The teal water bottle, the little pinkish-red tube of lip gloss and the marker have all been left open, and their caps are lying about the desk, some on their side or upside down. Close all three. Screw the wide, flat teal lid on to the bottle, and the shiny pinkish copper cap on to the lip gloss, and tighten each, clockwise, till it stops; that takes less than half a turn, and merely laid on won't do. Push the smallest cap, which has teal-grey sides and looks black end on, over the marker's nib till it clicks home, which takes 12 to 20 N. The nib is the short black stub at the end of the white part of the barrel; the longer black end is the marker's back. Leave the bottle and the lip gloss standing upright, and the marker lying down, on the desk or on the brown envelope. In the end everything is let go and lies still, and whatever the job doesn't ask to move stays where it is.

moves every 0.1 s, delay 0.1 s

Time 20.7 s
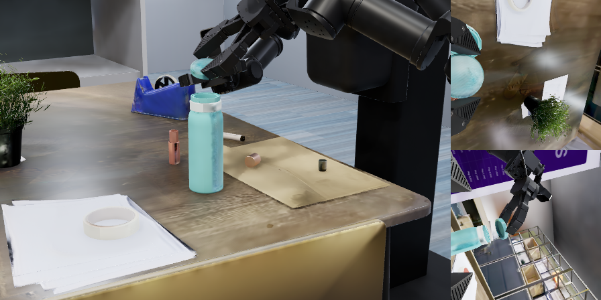C517 R490564606497479402403525498107e539550735 L486553557425567503475468591063e604540512

L499510484481501498490
L499510486483500499490
L499509489487500499490
L499506494491500499490
L499502496496500500490e498494497
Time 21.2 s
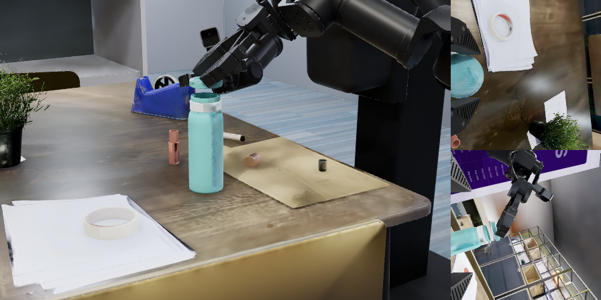C517 R490564606497479402403525498107e539550735 L486558550427566482474498597063e599539511

Le501494497
L500500497
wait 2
R500500497e499501499
R500500489500501499500e495505496
R499499478500501498500e488509493
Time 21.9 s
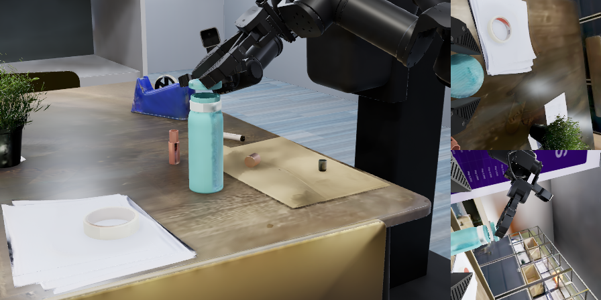C517 R490564605496479402403526498107e538551735 L485558549427566481475500597063e599538511

R501497467500500497500e481513489
R503496459501500497500e475515486
R507496454502500498500e470516483
R511497452503499498500e465515481
R514499452505499499500e461512479
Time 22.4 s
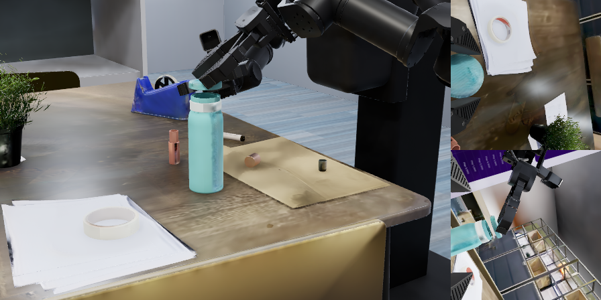C517 R490565587492483402405532503107e528557728 L485558549427566481475500597063e599538511

R516502455507500502500e460509478
R517505460509501504500e459506478
R516509467510501506500e458501478
R513511474511501508500e459497479
R508514482511503509500e462494481
